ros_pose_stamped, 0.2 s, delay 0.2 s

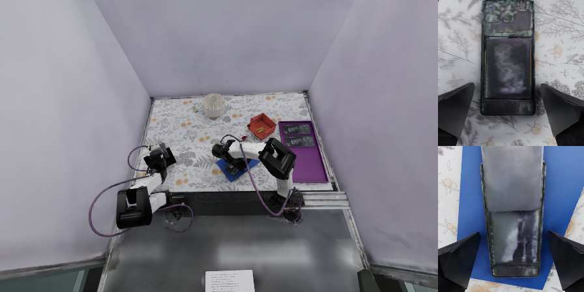R 226 -79 23, 38 -36 -85, -69 -72 0, 93. L 262 365 20, 74 32 -59, 40 -92 -1, 93. Camera -179 -20 952, 49 4 -87, -3 -100 -6
right_pose: {position: {x: 0.2261, y: -0.0792, z: 0.0231}, orientation: {x: 0.893, y: -0.358, z: 0.253, w: 0.103}}
right_gripper: {position: 0.0930}
left_pose: {position: {x: 0.2615, y: 0.3650, z: 0.0202}, orientation: {x: -0.874, y: -0.179, z: -0.441, w: 0.094}}
left_gripper: {position: 0.0929}

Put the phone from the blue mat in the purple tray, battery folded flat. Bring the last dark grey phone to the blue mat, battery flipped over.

right_pose: {position: {x: 0.2250, y: -0.0792, z: 0.0242}, orientation: {x: 0.893, y: -0.358, z: 0.253, w: 0.103}}
right_gripper: {position: 0.0576}
left_pose: {position: {x: 0.2614, y: 0.3651, z: 0.0209}, orientation: {x: -0.874, y: -0.179, z: -0.441, w: 0.094}}
left_gripper: {position: 0.0578}
